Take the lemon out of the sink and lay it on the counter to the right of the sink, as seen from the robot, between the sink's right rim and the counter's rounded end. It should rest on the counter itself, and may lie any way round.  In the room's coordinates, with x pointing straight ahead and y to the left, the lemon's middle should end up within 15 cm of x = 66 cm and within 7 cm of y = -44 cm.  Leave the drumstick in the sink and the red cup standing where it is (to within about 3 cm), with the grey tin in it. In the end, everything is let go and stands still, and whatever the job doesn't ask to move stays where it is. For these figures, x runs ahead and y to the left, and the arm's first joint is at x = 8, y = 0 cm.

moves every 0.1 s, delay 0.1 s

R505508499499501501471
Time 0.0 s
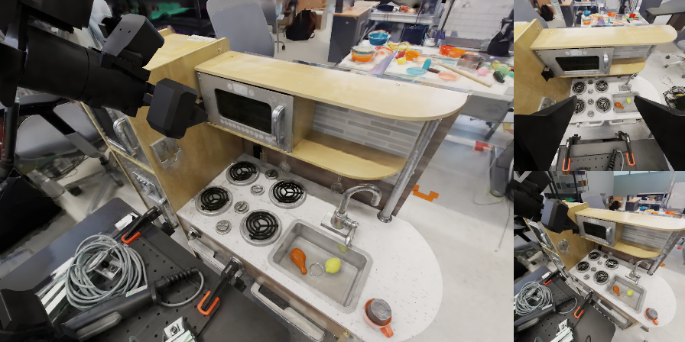C544 R468550339548565559577501436086

R509516499499501501471
R519533497497502502486
R527543495497504503507
R533554494496505505500
R535557494496505505500
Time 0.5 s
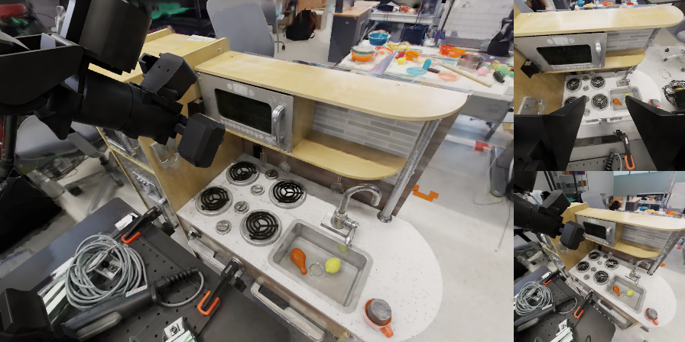C544 R476565337548569554574502432058

R537559494495505504500
R537560493495506504500
R537560493496506504500
R537559493496506504500
R537559494496506504500
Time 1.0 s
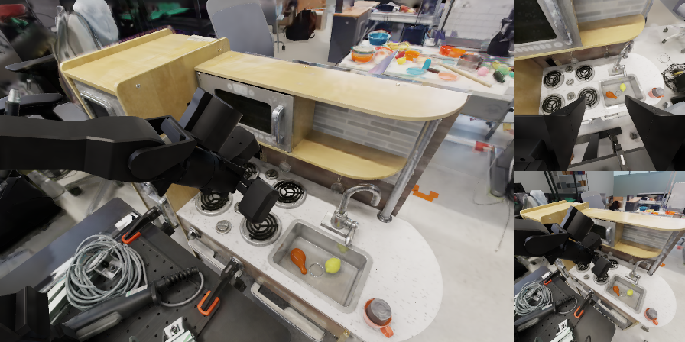C544 R494595334547576544566502425057

R537559494497506503500
R537558493497506502500
R537558493497505502500
R537559493498505502500
R537559493498505502500
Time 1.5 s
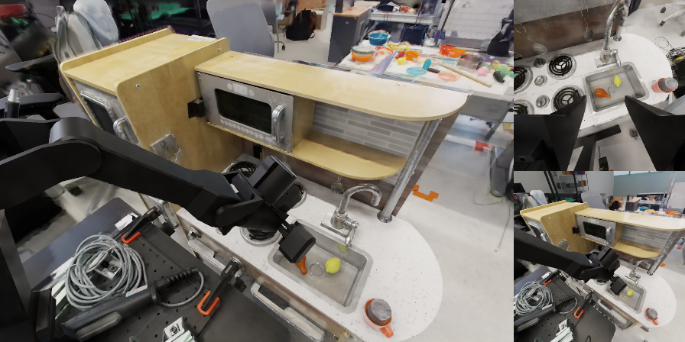C544 R512625330546581536559502419057

R536559494498505501500
R535558494498505501500
R530551495499504500500
R526543495500504500500
R518529497
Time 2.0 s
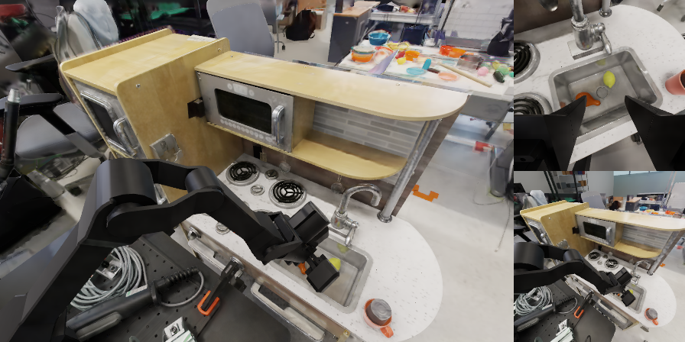C544 R527654327547583530553501415057

R512519497
R506508499
R502503499
hold
hold
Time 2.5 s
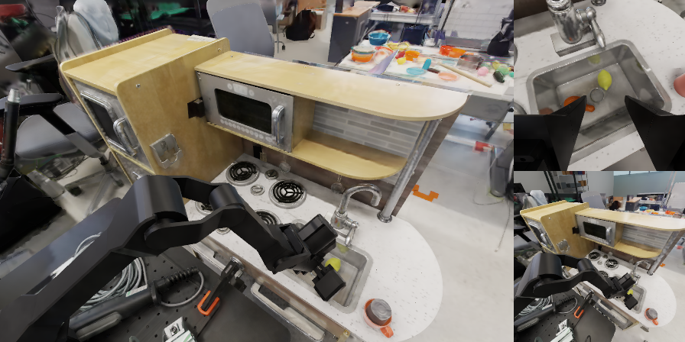C544 R531661326548583529551501414057

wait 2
R504506502
R509511505499500500500
R515519509
R518526510498500500500
R520529510
R520529509
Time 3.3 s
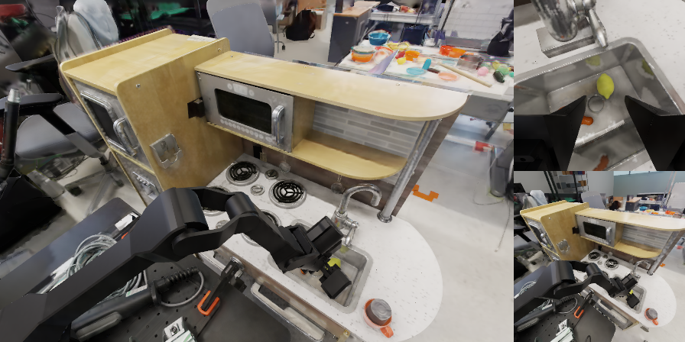C544 R538670329548583528551499414057

R518527509
R516527508
R512521506
R509515504
R505508501
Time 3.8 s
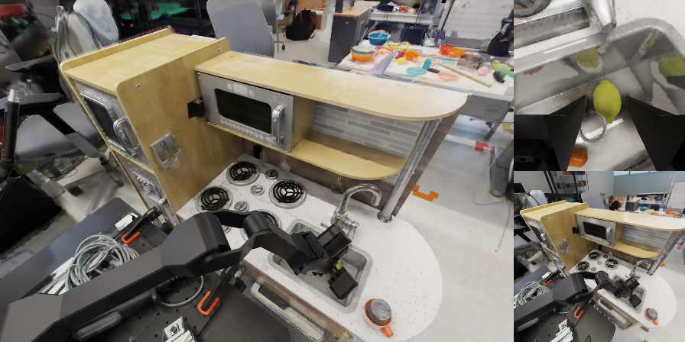C544 R545683333548584527551499414057

R501503501
hold
hold
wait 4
R500500499499500500460
R500500500499500500460
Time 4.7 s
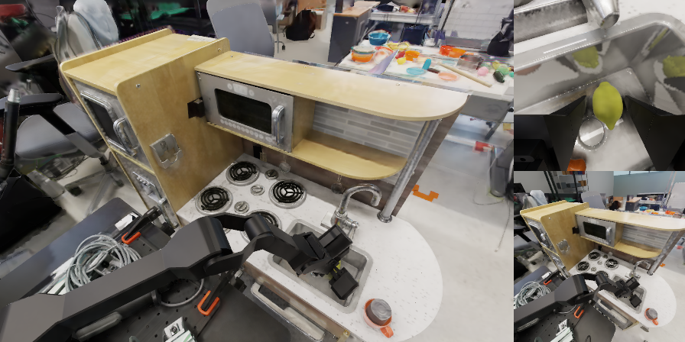C544 R546684333548584527551499414050

R500501500500500500475
R501499501500500500485
R500500500500500500486
R500500500500500500486
hold
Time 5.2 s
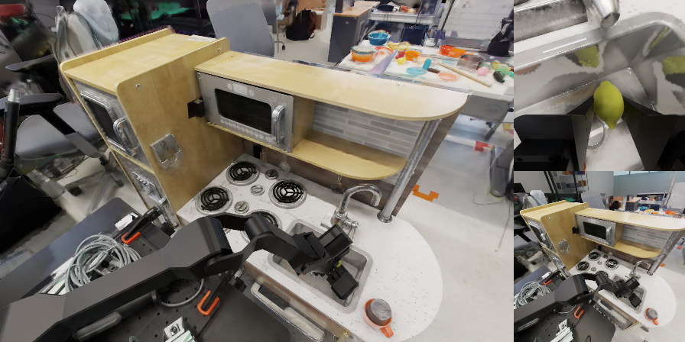C544 R546684333547584527551498414032

hold
hold
R502492498499501499490
R504485496498501497490
R509473492496502495490
R514464489495502494490
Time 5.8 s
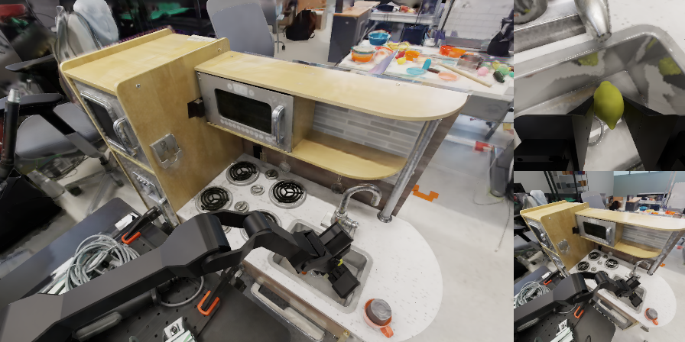C544 R547680332550583525550496414032

R518463487495502494490
R520466485495501494490
R522472484494499493490
R526474484494498493490
R534479479493496491490
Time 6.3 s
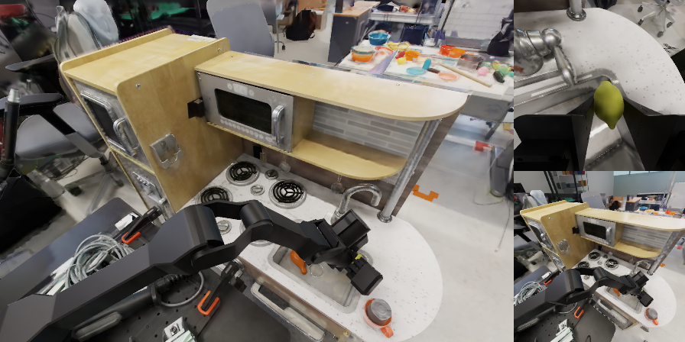C544 R557664326559579517549482415032

R540484475493494489490
R536499476493492490490
R531509480494491491490
R519513489496492493490
R511514494498494495490
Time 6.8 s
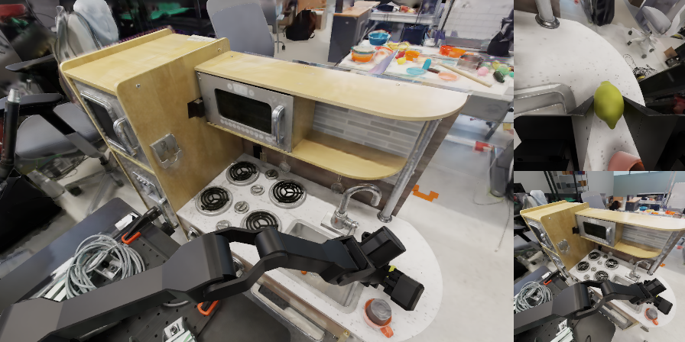C544 R574662315569570517554465424032

R505507498500497497490
R502502500
hold
hold
hold
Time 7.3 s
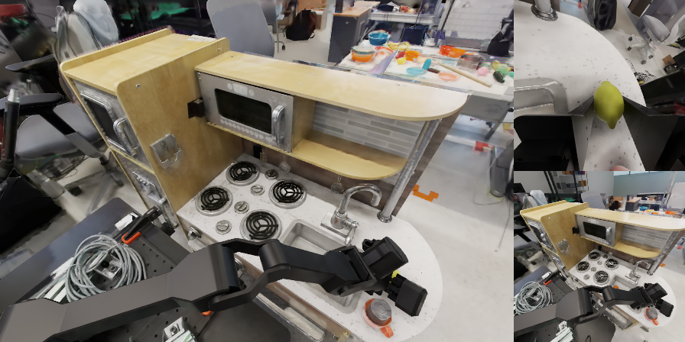C544 R576665314571568520556463426032

R499500500500500500524
R499500499500500500524
R496494500500500500518
R494487499
R487478497
